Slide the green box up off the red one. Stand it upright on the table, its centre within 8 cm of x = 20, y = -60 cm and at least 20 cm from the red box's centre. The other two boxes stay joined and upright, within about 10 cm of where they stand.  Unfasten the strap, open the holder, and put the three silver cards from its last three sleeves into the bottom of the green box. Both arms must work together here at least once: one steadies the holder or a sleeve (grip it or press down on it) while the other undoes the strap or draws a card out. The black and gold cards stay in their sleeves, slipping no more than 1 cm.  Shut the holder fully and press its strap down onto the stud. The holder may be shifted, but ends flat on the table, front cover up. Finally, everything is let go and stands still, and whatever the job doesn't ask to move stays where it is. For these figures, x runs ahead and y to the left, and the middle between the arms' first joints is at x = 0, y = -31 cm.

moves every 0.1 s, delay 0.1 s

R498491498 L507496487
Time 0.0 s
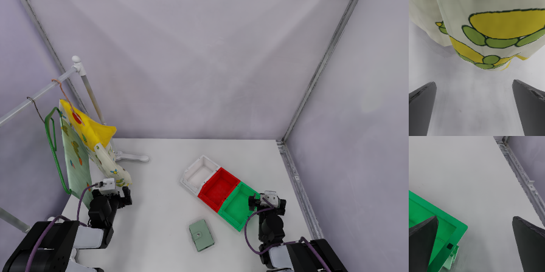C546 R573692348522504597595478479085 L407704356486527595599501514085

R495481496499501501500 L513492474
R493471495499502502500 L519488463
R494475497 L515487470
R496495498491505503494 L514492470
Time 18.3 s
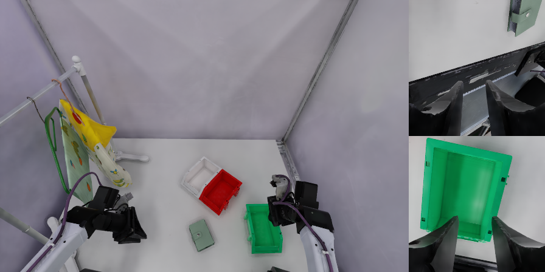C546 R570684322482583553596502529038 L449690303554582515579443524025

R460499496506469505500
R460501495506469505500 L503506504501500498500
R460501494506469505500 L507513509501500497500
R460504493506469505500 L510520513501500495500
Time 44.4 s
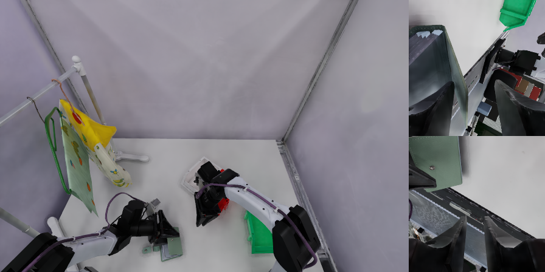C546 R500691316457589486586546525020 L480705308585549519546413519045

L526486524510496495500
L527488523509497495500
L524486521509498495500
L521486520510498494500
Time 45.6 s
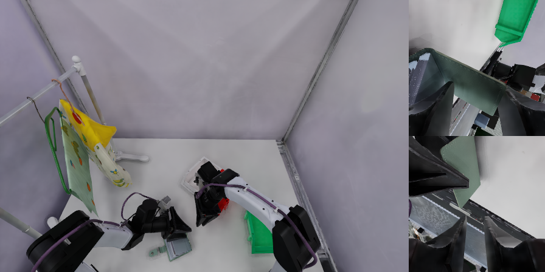C546 R500691316457589486586546525020 L489707313586547522543412518045

L510491510506500498500
L509491509506500498500
L509491509506500498500
L509491509506500498500
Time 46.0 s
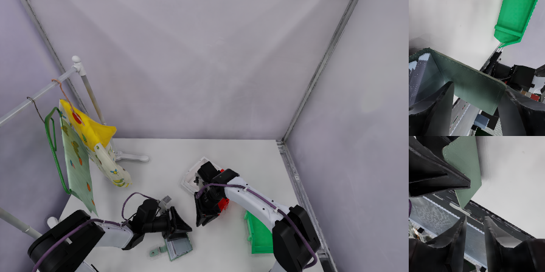C546 R500691316457589486586546525020 L490707313586546522543412518045

L508491509506500498500
L505492508505499498500
L503493506505499498500
L502494504504500498500
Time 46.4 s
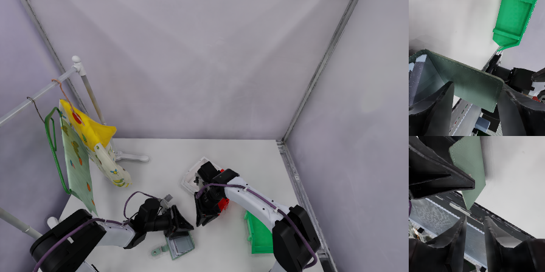C546 R500691316457589486586546525020 L491707315586546524543411516045

L501494502503500498500
L501496501
L500498500
hold
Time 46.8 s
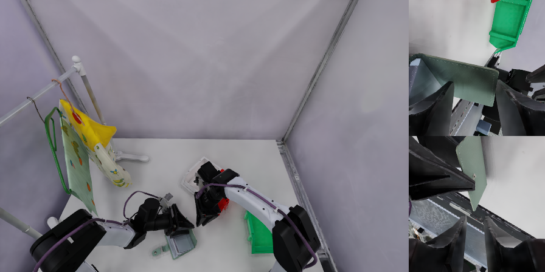C546 R500691316457589486586546525020 L492705316586543526541410513045

L499500498
L499501498
L499501498
L499501498
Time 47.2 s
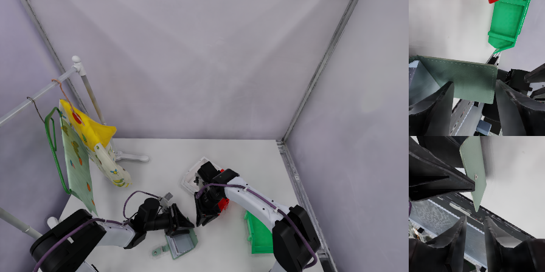C546 R500691316457589486586546525020 L492705316586543526541410513045

L499501498
L499501498
L499501498
L499501498
L499501498
L499501498
L499501498
L489485495498501503500
L479470493498501506500
L467468489497501508500
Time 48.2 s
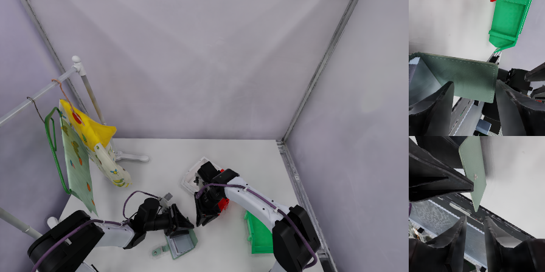C546 R500691316457589486586546525020 L490702314586545525543411514045

L459478489497501510500
L460502486493501512500
L457519481489502514500
L456519479489502512500
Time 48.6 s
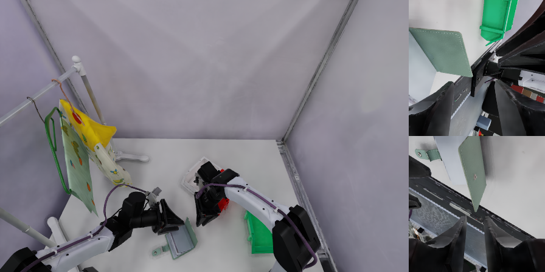C546 R500691316457589486586546525020 L479693314583549528548413512045

L460513481492502510500
L465515481494503507500
L471520481495504505500
L475524483494504503500
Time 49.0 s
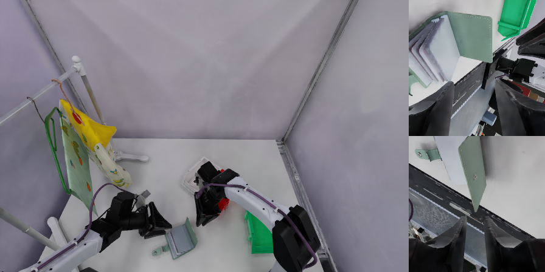C546 R500691316457589486586546525020 L468694311578556527554417515045

L479526483495504502500
L485524483495504501500
L489521485496504500500
L491518488496503499500
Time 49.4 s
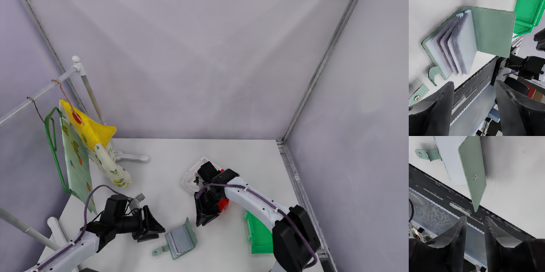C546 R500691316457589486586546525020 L463699309577558526556418515045

L492517489496502499500
L493516490496502499500
L493515490496502499500
L494515492496502499500
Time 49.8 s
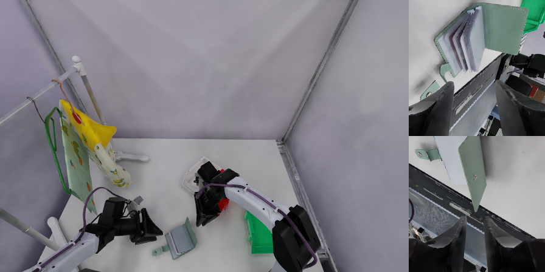C546 R500691316457589486586546525020 L461702308578558525556419516045

L495513492497501499500
L497510492497502499500
L499507493497501499500
L499505495
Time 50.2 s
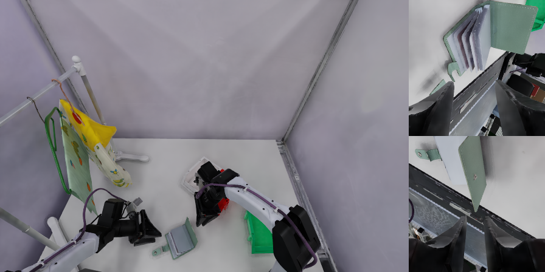C546 R500691316457589486586546525020 L459704307577559524557419516045

L499505495497501499500
L499505495497501499500
L500505495497501499500
L500505495
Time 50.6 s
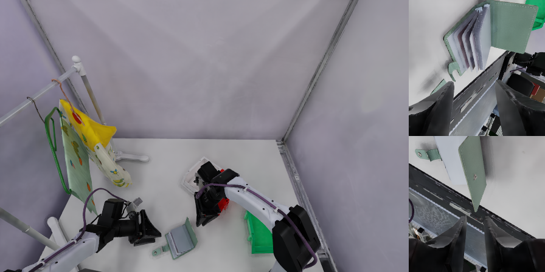C546 R500691316457589486586546525020 L459704307578559523556419516045

L500503497
hold
hold
hold
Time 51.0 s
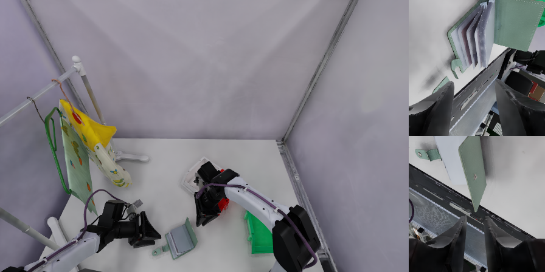C546 R500691316457589486586546524020 L459705306578559521556419518045

hold
R496503500502497495500
R491506500504494489500
R487508501506492485507
R485507501509490482507
R490507502510491481509
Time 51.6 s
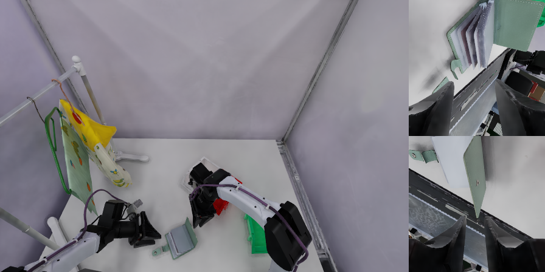C546 R495694315466593485587537533026 L459705306578558521556419517045

R495508504510492480500
R499510505508495484500
R503511505506498488500
R505509504504500493500
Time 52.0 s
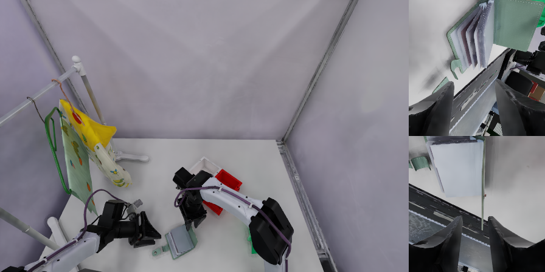C546 R492698314481597488588523542030 L459705306578558521556419517045

R504504505504501495500
R503505503503501497500
R502508503503501497500
R501510502502501497500
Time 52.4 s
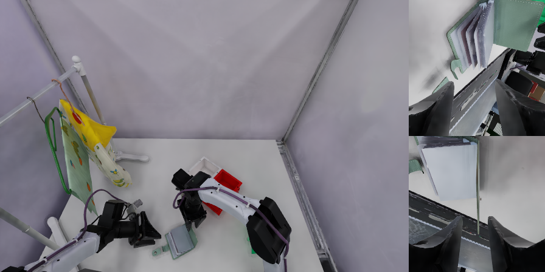C546 R492699315482598489588521542030 L459705306578558521556419517045

R500512502502501497500
R500510502503501497500
R500508502503501498500
R500505502503501498500
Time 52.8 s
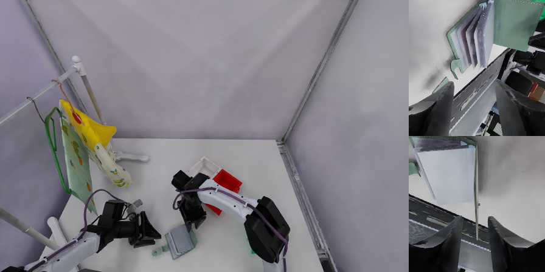C546 R492701314482598489588521542030 L459705306578558521556419517045

R500503503503501498500
R501502503503501498500
R501502503502501498500
R501501502
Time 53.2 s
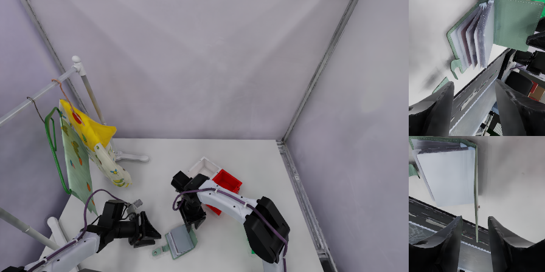C546 R492701315483598490588520542030 L459705306578558521556419517045

R501501502
hold
hold
hold
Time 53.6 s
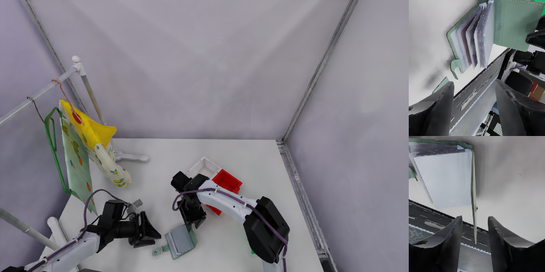C546 R493702315484598491589518542030 L459705306578558521556419517045

hold
hold
hold
R499499500500500500471
R499499500500500500471
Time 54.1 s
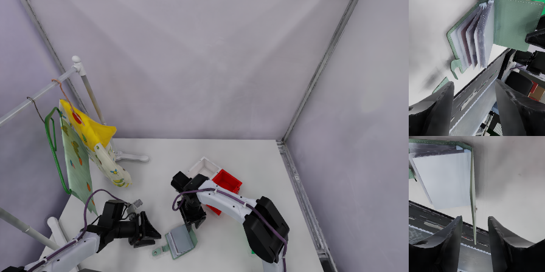C546 R493702315484598491589518542019 L459705306578558521556419517045

R499499500500500500482
hold
hold
hold
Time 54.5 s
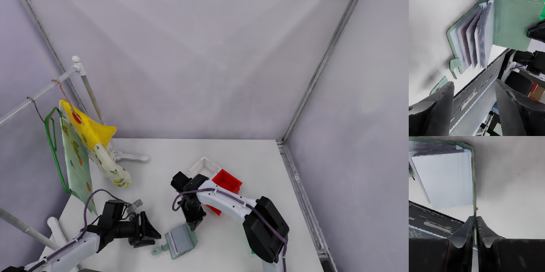C546 R493702315485598491589518542003 L459705306578558521556419517045

hold
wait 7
R500501499498501506498
R500503499496502510498
R500504498494504515498
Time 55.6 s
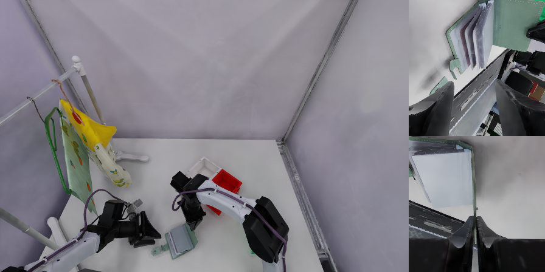C546 R493702315484598491589518542003 L459705306578558521556419517045

R497505496492504520498
R495504494492503522498
R492501494492503524498
R491498494493502525498
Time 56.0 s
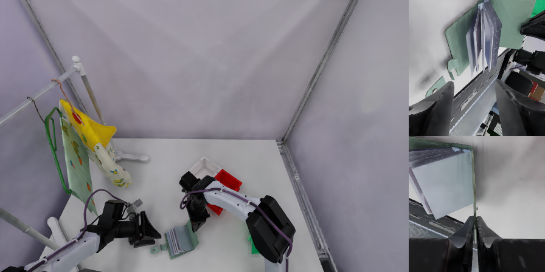C546 R495706315471595485588532534003 L459705306578558521556419517045

R490498493493502525498
R489499493494502525498
R489499493495502526498
R488500492495502526498
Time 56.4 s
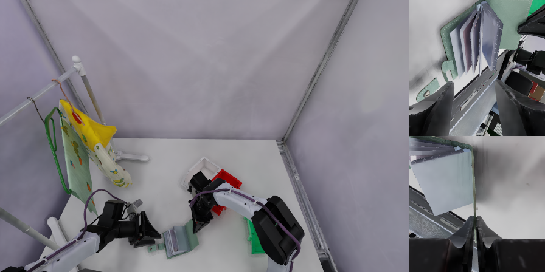C546 R494707314454587481583550526003 L459705306578558521556419517045

R489501492495502526498
R490502492495502525498
R491502493495502525498
R500500500500500500498
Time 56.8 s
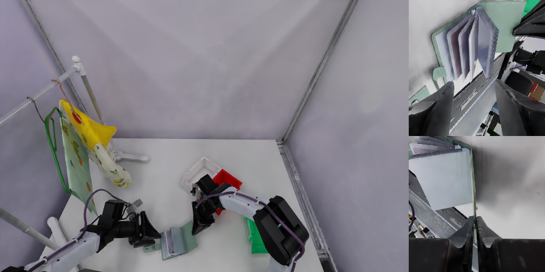C546 R493709313441578479575563520003 L459705306578558521556419517045

R500500500500500500498
R501496505503499493498
R503499502502499497498
R505502499
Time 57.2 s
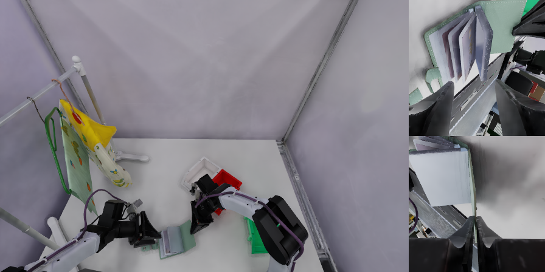C546 R492708314442579479576562521003 L459705306578558521556419517045

R505502499
R505502499
R506504496499500502498
R505505494498500505498
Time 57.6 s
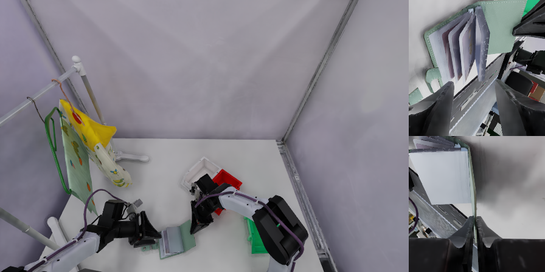C546 R492708314442579479576562521003 L459705306578558521556419517045

R505507491498500508498
R504508488497500512498
R503506487496500514498
R503506487496499514498
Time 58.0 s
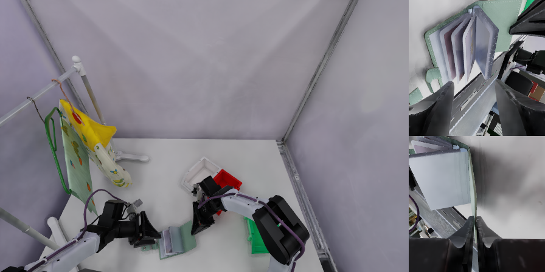C546 R493710313435573480571568518003 L459705306578558521556419517045

R502507487496499513498
R502507487497499514498
R502508488497499514498
R503509491496499514498
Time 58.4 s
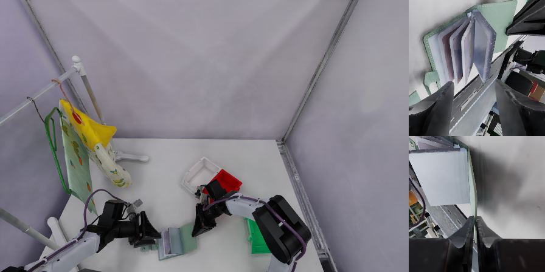C546 R494712312427565479563576516003 L459705306578558521556419517045

R502508492497498511498
R501506493498498508498
R501504493499498505498
R501503493500498503498
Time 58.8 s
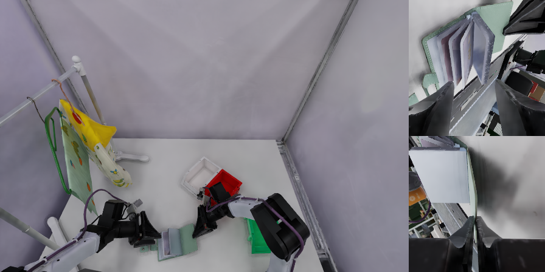C546 R494713311422559478557581514003 L459705306578558521556419517045

R501503494499498503498
R501503494499498503498
R501503494
R502502495
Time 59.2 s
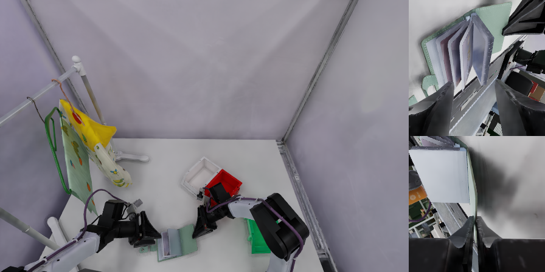C546 R494713311421557477555582515003 L459705306578558521556419517045

R502502496
R502501497
R502501497
R502501498
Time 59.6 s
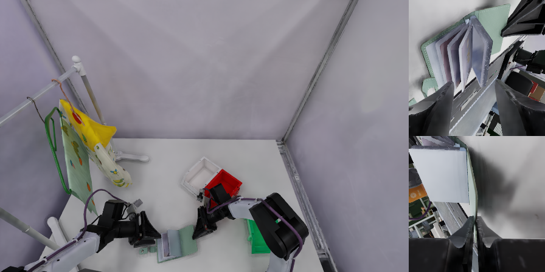C546 R494713310421556476554583515003 L459705306578558521556419517045

R501501498
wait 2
R501500499500500499514
R501501499500500499514
R501500500500500499512
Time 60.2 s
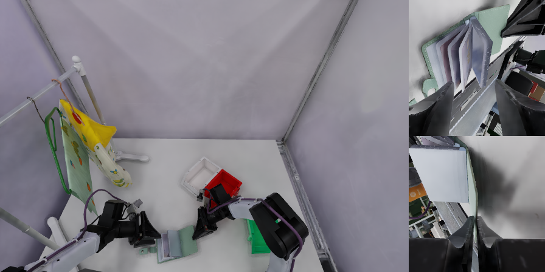C546 R494714309421557475555582514015 L459705306578558521556419517045

R499499503
R497498505
R497498505
R497498505
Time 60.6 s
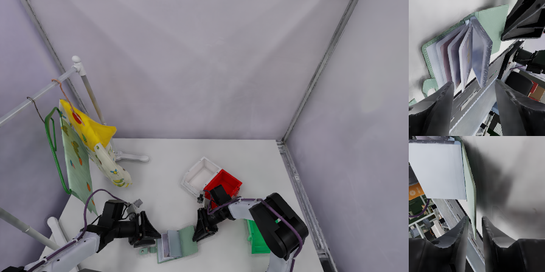C546 R495714308422557475555582514016 L459705306578558521556419517045

R502493506
R507489508
R510486508502502497500
R510483508504502494500
R509481509506504487494
R507481508508504482494
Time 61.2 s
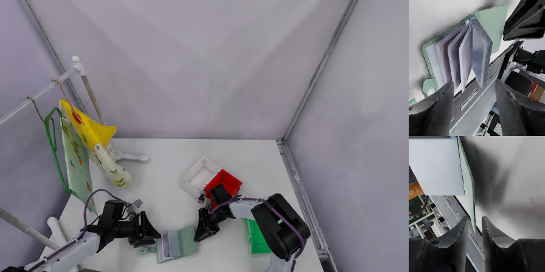C546 R497713309425561475560579514015 L459705306578558521556419517045

R505484507508505478494
R504488503507506475500
R503493500506506473500
R504495500506507472500
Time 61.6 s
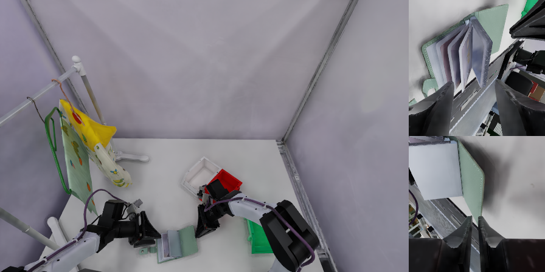C546 R497709310439577482575563519007 L459705306578558521556419517045

R501498502506506472500
R500500502506506472500
R500505503506506473493
R502513501505506473493
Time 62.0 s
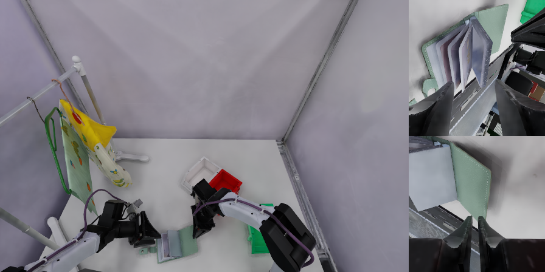C546 R494709310461592490588540524001 L459705306578558521556419517045

R507520501503506477500
R509520502503505482500
R509515504502505487500
R506512505502505492500
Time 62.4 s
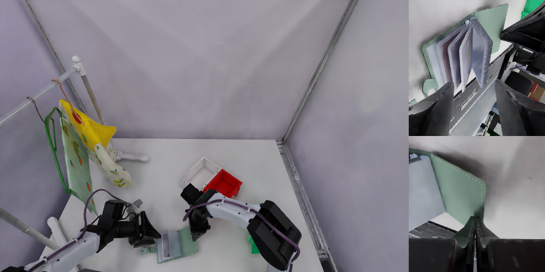C546 R495715309476597492594526523000 L459705306578558521556419517045

R503509504502504495500
R501508504502503497500
R500509503502503499500
R500511503502503499500
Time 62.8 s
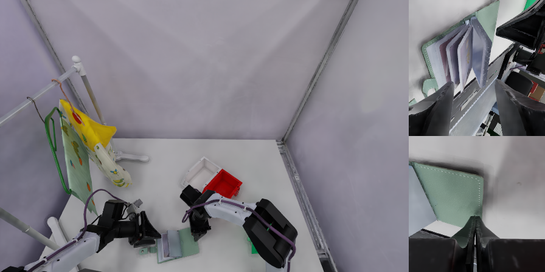C546 R496717310479597492595522522000 L459705306578558521556419517045

R501512502
R502511501
R502508501
R502506501
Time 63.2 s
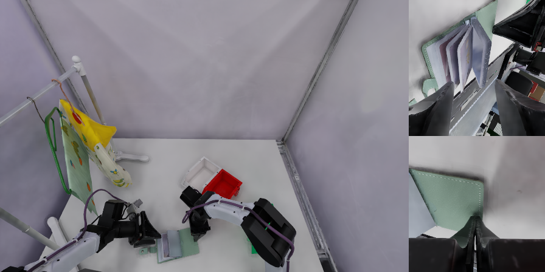C546 R496719310478597493595523522000 L459705306578558521556419517045

R502505501
R502505501
R502505500
R502504500
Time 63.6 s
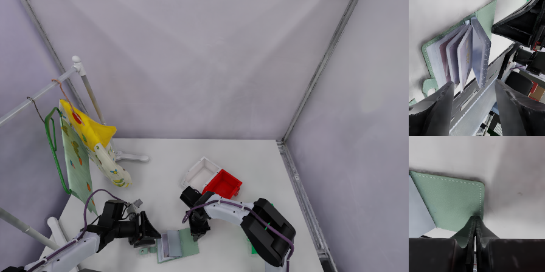C546 R496719310478597493595523521000 L459705306578558521556419517045

R502503500
R502503500
R502503500 L498506500502502495500
R502503500 L497511500503503491500
